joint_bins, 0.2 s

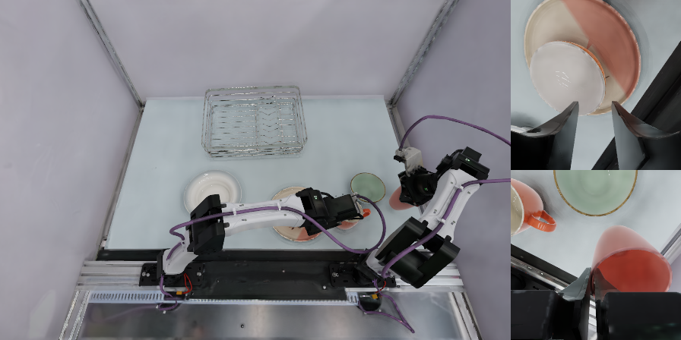R joints -42 75 70 -76 -27 -70, 199 -417 172, 40 26 -88, 52 -86 -2, 4. L joints -78 125 113 -60 -19 -2, 150 -137 117, 39 -23 -89, -89 -33 -30, 37. Camera -176 11 955, 52 2 -86, 1 -100 -2

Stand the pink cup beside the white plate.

133 123 133 127 121 136 0 132 116 116 131 129 132 108
